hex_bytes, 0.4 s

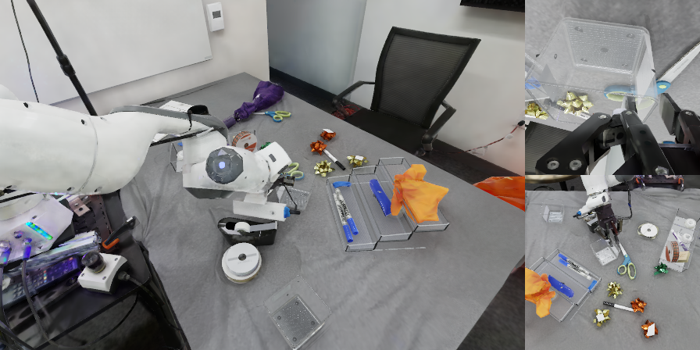R 18 547 569, 32 73 61, -93 11 35, 30. Camera 617, -4 67 74, 100 6 0

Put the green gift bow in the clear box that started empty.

5B77E763F82A88489DA9B
